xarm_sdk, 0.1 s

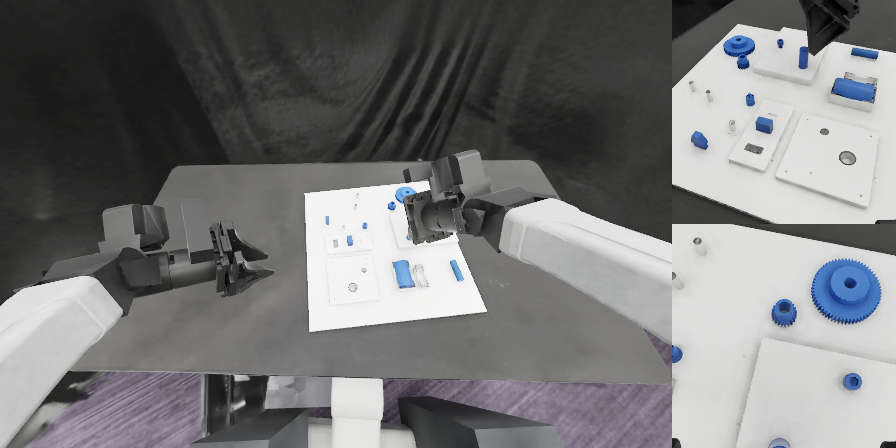R 426 -147 69, 56 14 -82, 24 -97 0, 32. L 344 181 130, 37 -82 -43, -91 -41 1, 35. Camera 157 37 547, 54 1 -84, -4 -100 -4
right.set_servo_cartesian([425.5, -146.9, 68.7, -179.8, -35.4, 13.8])
right.set_gripper_position(367)
left.set_servo_cartesian([343.5, 181.5, 129.5, 178.8, -64.4, -64.8])
left.set_gripper_position(398)

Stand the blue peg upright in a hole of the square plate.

right.set_servo_cartesian([447.0, -139.8, 64.4, -180.0, -39.5, 13.6])
right.set_gripper_position(366)
left.set_gripper_position(402)
